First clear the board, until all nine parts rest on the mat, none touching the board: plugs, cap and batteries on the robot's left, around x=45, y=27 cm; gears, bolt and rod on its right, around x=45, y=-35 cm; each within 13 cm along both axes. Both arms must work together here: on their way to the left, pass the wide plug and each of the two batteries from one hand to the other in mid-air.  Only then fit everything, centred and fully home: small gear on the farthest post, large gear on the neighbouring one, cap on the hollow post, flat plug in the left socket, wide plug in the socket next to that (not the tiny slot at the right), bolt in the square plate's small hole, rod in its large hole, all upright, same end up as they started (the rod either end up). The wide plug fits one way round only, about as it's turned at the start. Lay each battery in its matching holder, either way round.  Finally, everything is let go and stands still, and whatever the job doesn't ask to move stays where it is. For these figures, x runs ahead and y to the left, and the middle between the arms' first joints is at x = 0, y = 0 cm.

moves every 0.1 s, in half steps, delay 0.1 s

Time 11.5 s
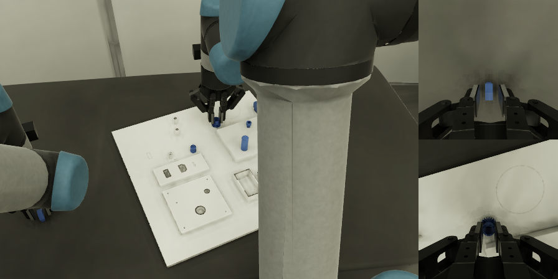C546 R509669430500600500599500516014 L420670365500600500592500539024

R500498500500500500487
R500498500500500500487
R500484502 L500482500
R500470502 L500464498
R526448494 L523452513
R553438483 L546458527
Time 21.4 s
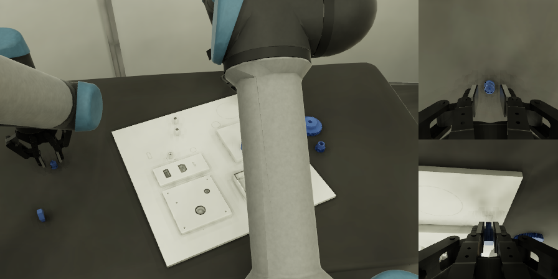C546 R534667445534570438588500548011 L417668398500600500592500540027

R428424437502560500490 L582406503535574482500
R405434420502580500490 L596414504544592477500
R391450411502600500490 L600426502550606473500
R397458416500606500490 L592432502550608473500
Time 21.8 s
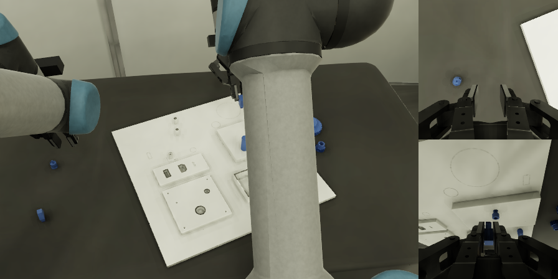C546 R523656436514571431598500520011 L428655398512598515599487504027

R405466422500610500490 L586438499552608473500
R406466426500610500490 L584436499552606473500
R406466426500610500490 L584436499550602475500
R406466426500610500490 L584436499548600477500
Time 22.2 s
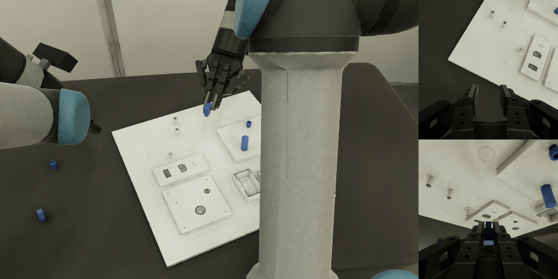C546 R503649420463571440585500447011 L447642398547585525569482430027

R406466424500604500490 L578442499539584480500
R406464426500596500490 L572446498531570482500
R420470435500574500490 L552462499519542489500
R431474444500556500490 L538472500514528493500
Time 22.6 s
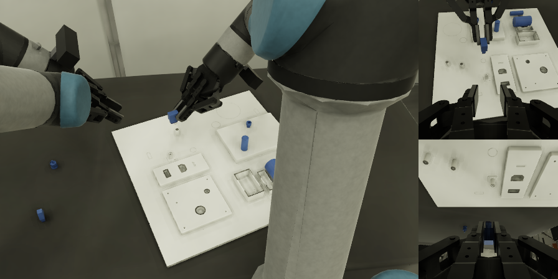C546 R486644407434571474537500407011 L460633397567573514525496403027

R456484463500530500490 L516486501506510498500
R470488472500518500490 L508490502
R487494487 L502494502
R493498492 L502494502
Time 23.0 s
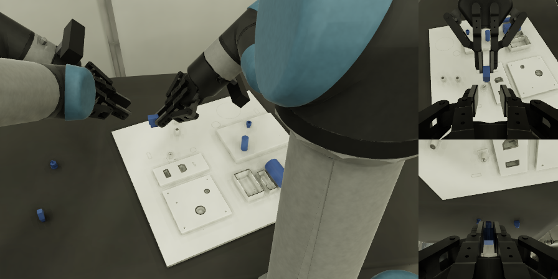C546 R479641400431571488517500401011 L464631397569571511517499401027

R496500498 L502496502
L502496502
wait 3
L508506500
L516514503
L528528504
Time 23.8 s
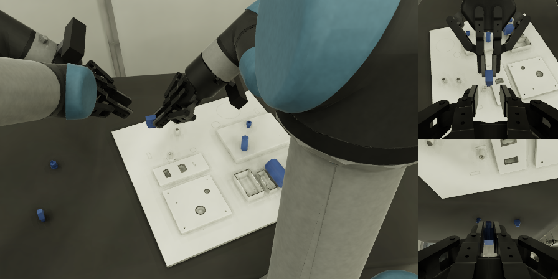C546 R478641400430571488516500401011 L465630398569571512517500401027

L536538506
L534538504
L528532504
L518522501
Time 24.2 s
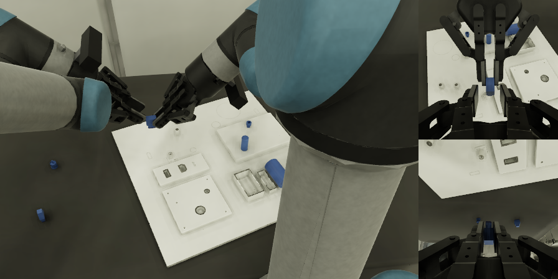C546 R478641400430571488516500401011 L470635399569571512517501401027

L512520501
L506514498
L504514498
L502510498498500498495
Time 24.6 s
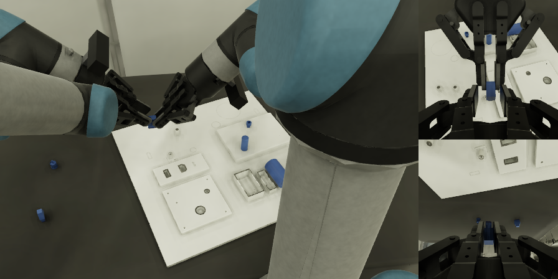C546 R478641400430571488516500401011 L472637399569571512517501401027

L500508498498500498495
L498506496498500500488
L498506498498500500493
L498506498500500500491
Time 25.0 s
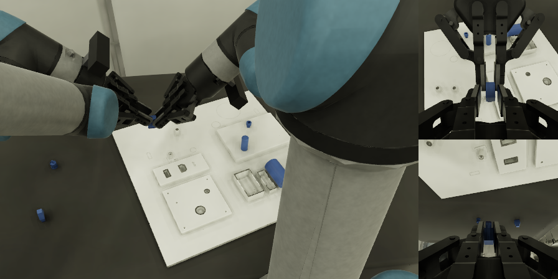C546 R478641400430571488516500401011 L473637399570571512516500401018

hold
L498502498500500500494
hold
L498500500500500502488
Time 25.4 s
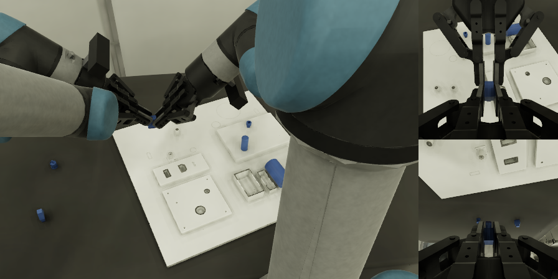C546 R478641400430571488516500401011 L473638399570570511516500401011

L498500502500500502489
L498500502500500500489
L498500502500500500489
hold
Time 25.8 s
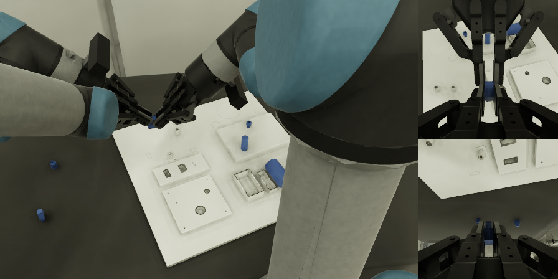C546 R478641400430571488516500401011 L473638399570571511516500401011

hold
R500498500500500500516
R500498500500500500516
R500498500500500500516
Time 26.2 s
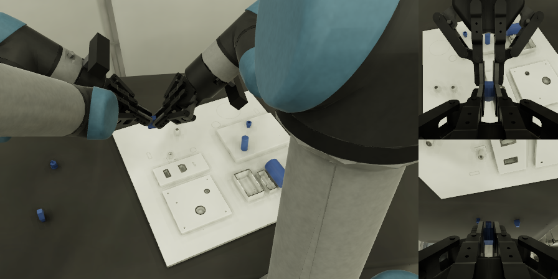C546 R478641400430571488516500401016 L473638399570571511516500401011

R500498502500500500506
hold
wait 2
R516496503 L486498497
R532494506 L472496494
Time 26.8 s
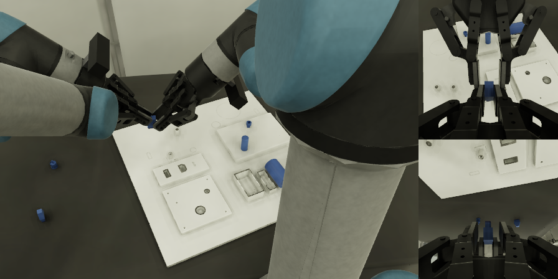C546 R478641400430571488517499401027 L472638399570571511516500401011

R576502501504498492500 L435504484500496500490
R607512494507494484500 L407514474500494500490
R643528481514486461500 L378536460500486500490
R654536471517480445500 L369550454500480498490
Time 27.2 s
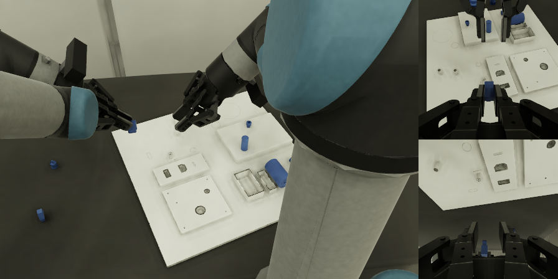C546 R492642399436576488519501402027 L460640396569571513519500402011

R665544464522476429540 L363560450500474498490
R665544464522474427540 L363560450500474498490
R658544468522476433540 L371562452500476500490
R652544467520478441536 L379566455500480500490
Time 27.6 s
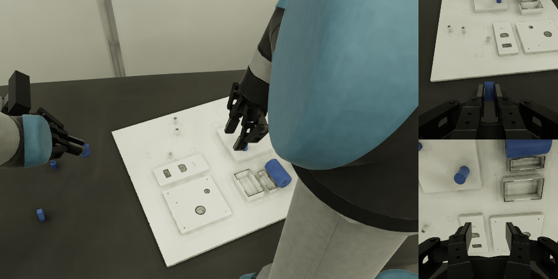C546 R517648394468594492532503405042 L439649389567571522532500405011

R618550473513486459524 L410568464500486500490
R589556479510490471512 L437570474500492498490
R545550491503496486500 L473556486
R522542495502498494500 L488542493
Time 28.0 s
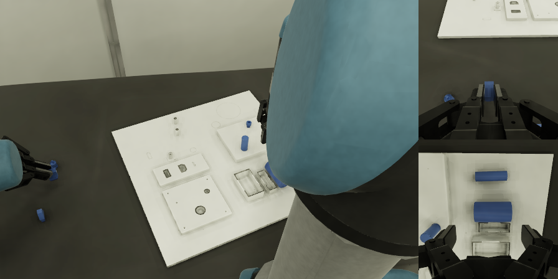C546 R539657389497600499543500410078 L421660382564571529541500409011

R502522498 L502520496
R502512498 L502510498
L502502496
hold
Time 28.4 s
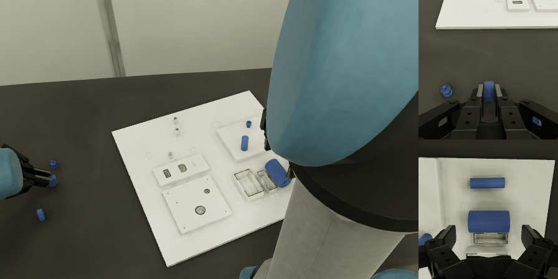C546 R542662389500600500543501410078 L419665382565570529541500409011

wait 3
R500514500 L502506500
R500526500 L502512500
R500540500 L502514502
R500542498 L502512500
R500534498 L502508500
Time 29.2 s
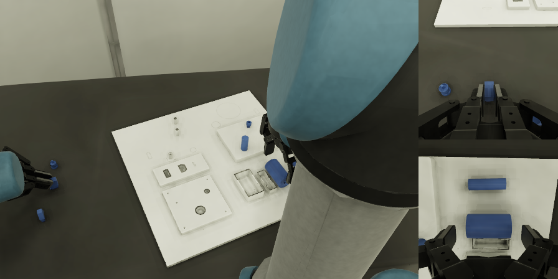C546 R542666389500600500543500410078 L419667382565570529541500409011

R500524500 L504506500
R500512500 L502504500
R500510500 L502502500
R500504498500502500487 L502500500500500500515
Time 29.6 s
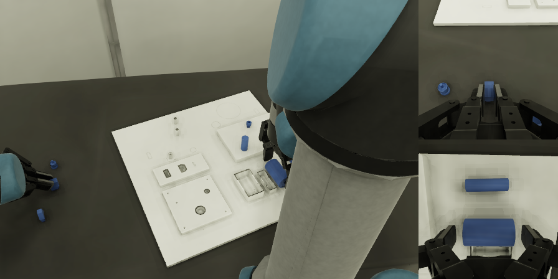C546 R542670389500600500543500410078 L419668382565570529541500409011

R500502500500502500487 L502500500500500500515
R500498500500500500483 L502500500500500500515
R500498500500500500494 L502500500500500500506
R500498500500500500492
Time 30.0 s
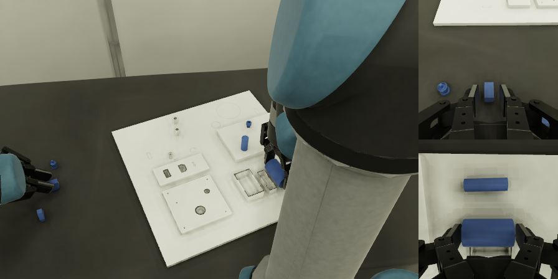C546 R542671389500600500543500410062 L420668382565570529541500409026

hold
R500496500500500500484
R500496500500500500486
R500498502500500500487
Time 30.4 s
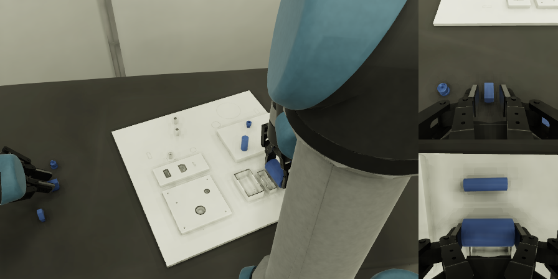C546 R542671389500600500543500410056 L420668382565570530541500409026

R500500502500500500487
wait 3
R500486500 L500484500
R500474500 L500470500
R472450504498502508490 L523438509486488497500
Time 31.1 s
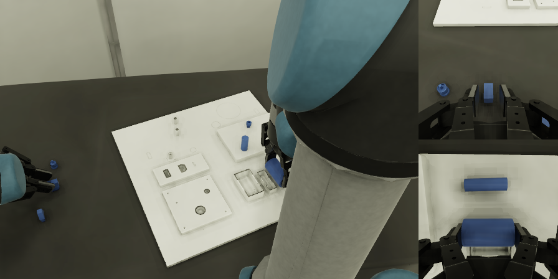C546 R542669389500600500543500410056 L420667382565570529541500409026

R443436509495504516490 L547418519472476492500
R397436518492510528490 L588410535447456485500
R371448520490512535490 L610420543433444480500
R350460523485516547490 L621434545419432477525
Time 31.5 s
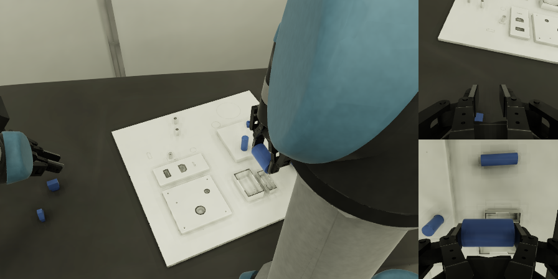C546 R530659391489599497539502408056 L430654385564572525556478420026

R348464521483518553490 L616440541417428475525
R348466521480520557490 L610444541417428475524
R348466521480520557490 L608444541421432475512
R356468521483518551490 L596450536437446480500
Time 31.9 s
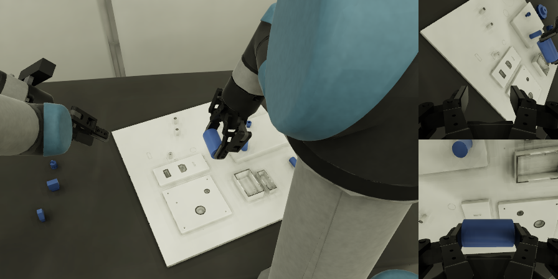C546 R503652395457590490528503404056 L451644392567573516574438473051

R367470520485516545490 L586456531451458485500
R391476515490512531490 L559470522472476492500
R409480512493508524490 L541478517482486495500
R441488508495504514490 L516490507494496498500
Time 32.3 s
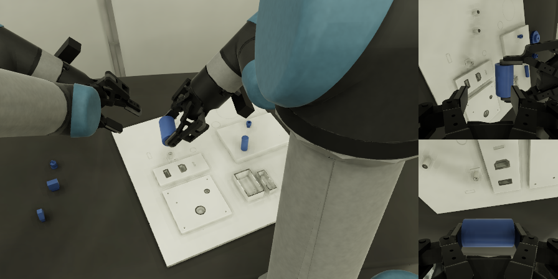C546 R482647398435575489518501402056 L464638397569571512571430509051

R460492506498502508490 L508492504
R484498501 L500496502
R490500499 L500496502
L500496502
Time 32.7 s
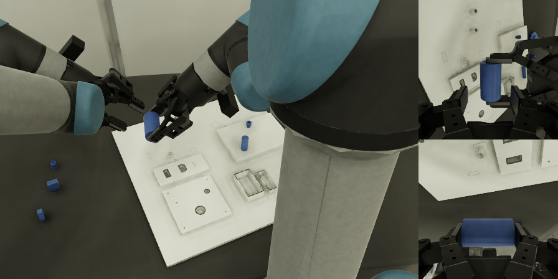C546 R474645399430571489516500401056 L466637398570571511570429512051

L500496502
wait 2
L506506502
L514514503
L528526506
L536536506
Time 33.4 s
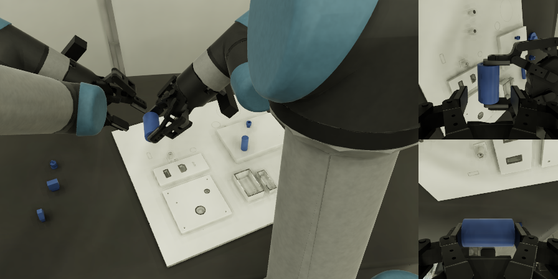C546 R474646399430571489516500401056 L468638398570571512570429512051

L534536504
L526530502
L516520501
L512518501
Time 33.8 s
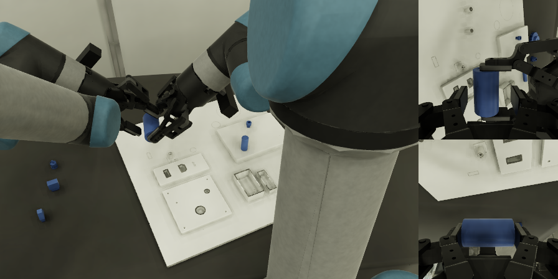C546 R474646399430571489516500401056 L473642399570570512569429512051

L508514498
L506512498
L502508498500500502492
L500506498500500502492
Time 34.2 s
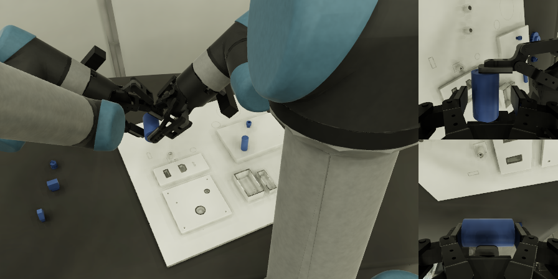C546 R474646399430571489516500401056 L475644400570570512569429512051

L500506498500500500486
L500504498500500500493
L500504498500500500491
L498500498
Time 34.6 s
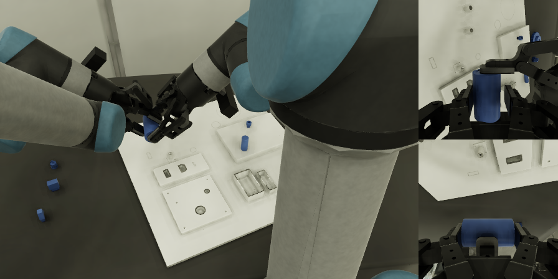C546 R474646399430571489516500401056 L475644400570571512570429512036

L500500498500500500494
hold
L500498500500500500486
L500498500500500500488
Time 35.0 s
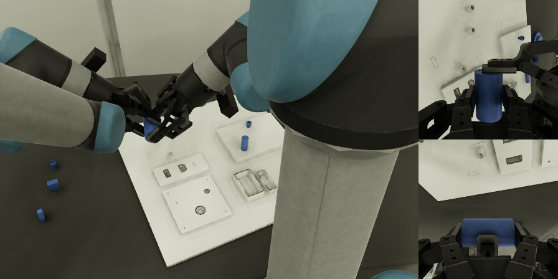C546 R474646399430571489516500401056 L475645399569571512570430512031

L500498500500500500489
L500498500500500500489
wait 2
R500500500500500500516
R500500500500500500516
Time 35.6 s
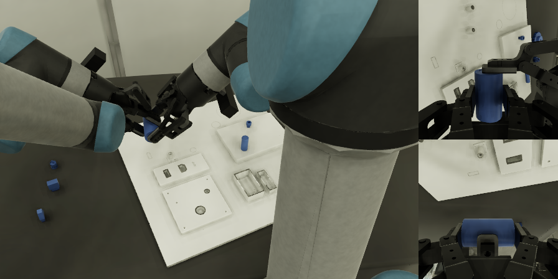C546 R474646399430571489516500401056 L474645399569571512570430512031

R500500500500500500516
R500500500500500500506
hold
hold
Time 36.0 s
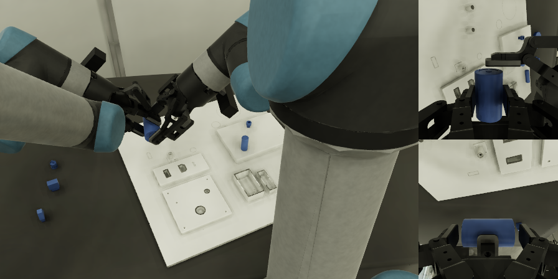C546 R474646399430571489516500401072 L474645399569571512570430512031

R516498503 L488498499
R532496506 L474496496
R578500505502498494500 L439500484500498504490
R610504503505496488500 L414504473500496508490
R648514497510488471500 L383516453495492522490
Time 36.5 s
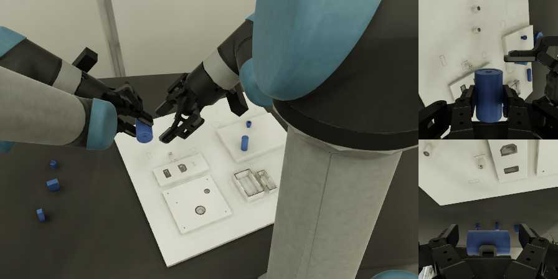C546 R482646400432572488517500401072 L468644398569572512571430512031

R659520492513484459500 L369526440490490529490
R671526488517480447500 L360534431487486543490
R671526488520480443500 L360536431485484547490
R673526489520478439500 L362536431485482553490
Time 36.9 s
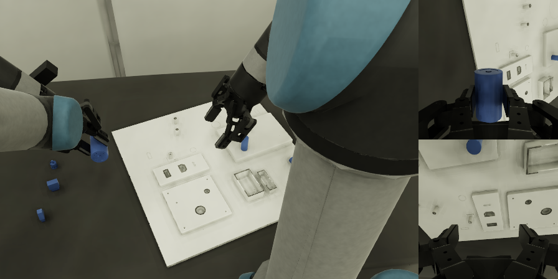C546 R510650398454588489527503404072 L446649387552584511582446521031

R671526488520478439500 L360536429483482553490
R665530488517480449500 L360536429485484551490
R657534490515482457500 L360536427485484549490
R619548491510488471500 L370538432487486541490
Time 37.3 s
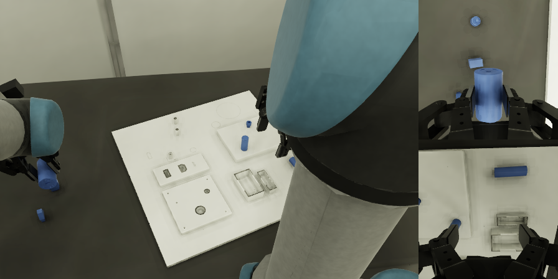C546 R540655396488599496541501409072 L421655375522597506591477534031

R587558493507492478500 L380540437488488535490
R540554494502498492500 L409548454493492522490
R520540497 L434556466495494516490
R502520498 L469552482498496506490
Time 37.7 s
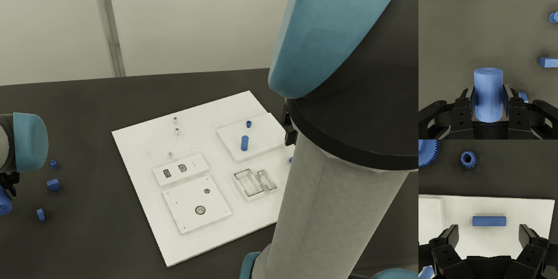C546 R554664395500600500545500411072 L402662366502600501591498541031

R502510498 L485540489
L496522496
L496512496
L498506496
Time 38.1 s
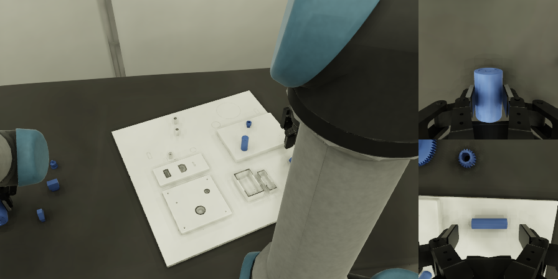C546 R554666395499600500545500411072 L400667364500600501591499542031

L498506496
L498504496
hold
hold
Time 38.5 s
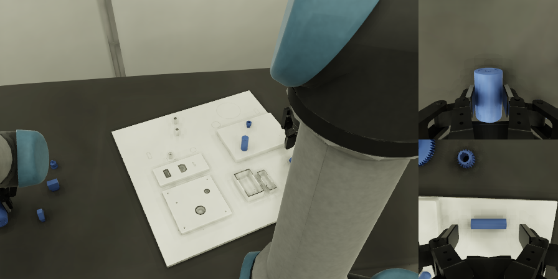C546 R554666395499600500545500411072 L399668364500600500591500542031

hold
R500508500 L500506500
R500516500 L500512500
R500524500 L500516500
R500526500 L502514500
R500520500 L502510500
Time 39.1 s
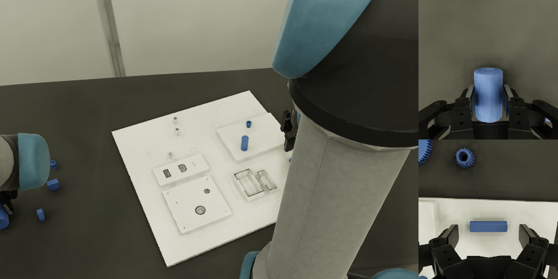C546 R554669395499600500545500411072 L399670364500600500591500542031

R500516500 L502506500
R500508500
R500508500
R500504500500500500485 L500500500500502500515
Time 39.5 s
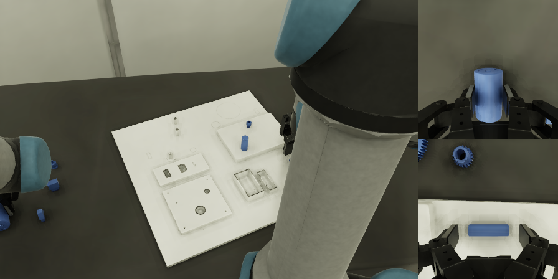C546 R554671395499600500545500411072 L399671364500600500591500542031

R500502500500500500485 L500500500500502500515
R500500500500500500481 L500500500500500500515
R500500500500500500494 L500500500500500500506
R500498500500500500492
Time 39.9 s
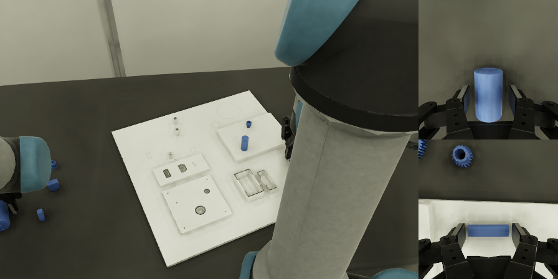C546 R554672395499600500545500411053 L399671364500600500591500542046

hold
R500498500500500500484
R502498502500500498487
R502498502500500498488
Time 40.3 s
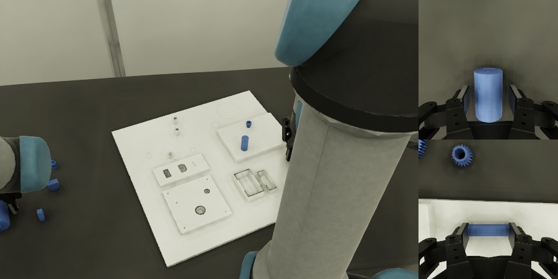C546 R554672395500600500545500411047 L399671364500600500591500541046

R500498502500500500488
R498498502502500500488
hold
hold
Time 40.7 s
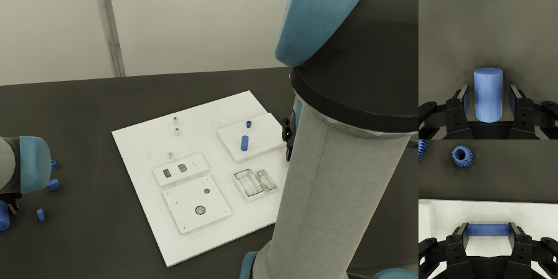C546 R554671395500600500545500411046 L399671364500600500591500541046

hold
hold
R500486500 L500474500
R500472500 L500448500
R492436502 L521422511502502496500
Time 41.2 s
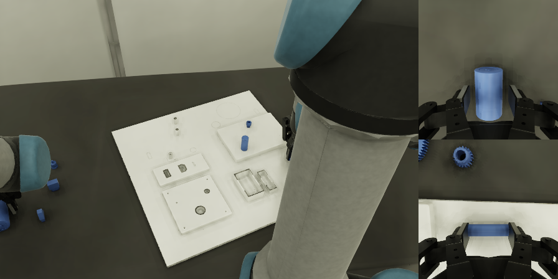C546 R554671395500600500545500411046 L399670364500600500591500541046

R482412501500500502490 L541418523505502490500
R432410504495506516490 L587424549507506476500
R389430505490510527490 L618432565510510467500
R351456509488514539490 L645442579515516455488
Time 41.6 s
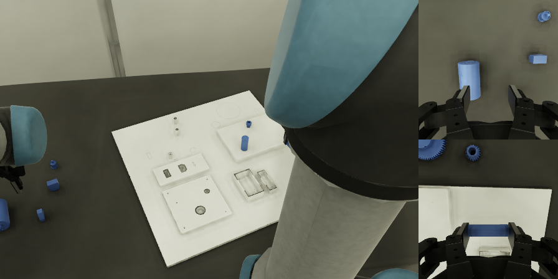C546 R547657395495600498543501410046 L409656368509600502592491539046

R347468509487516541490 L650444577517518447488
R341478508485518545490 L650448577518518443489
R343480508483520549490 L650448577518518441500
R343480508483518551490 L644450575517518447500
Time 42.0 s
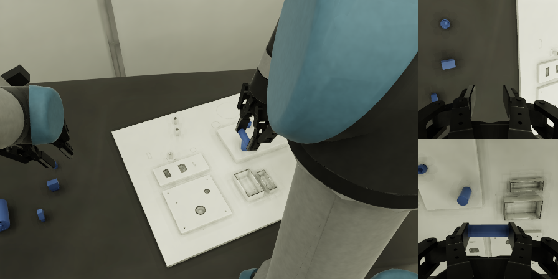C546 R523651397472596493535503406046 L432648380537593508588463529034

R343480506483520551490 L640450573517516451500
R349482507485516545490 L616458561512512463500
R359484507486516539490 L597464552508508472500
R385486507490510527490 L564476536505506484500
